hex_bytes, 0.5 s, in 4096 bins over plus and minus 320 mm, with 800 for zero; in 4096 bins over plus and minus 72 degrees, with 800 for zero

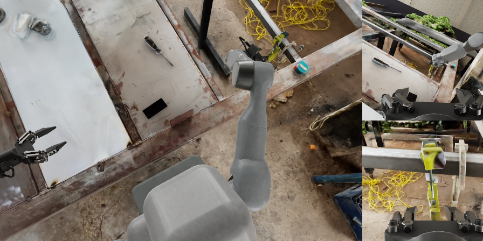R 442 1156 717, 64 59 50, 61 0 -79, 51. L -383 756 176, 76 32 57, 65 -40 -65, 88. Camera 1103, 0 96 28, 100 0 0

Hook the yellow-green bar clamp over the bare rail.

80E8007C28008008006AB800800800800800800000
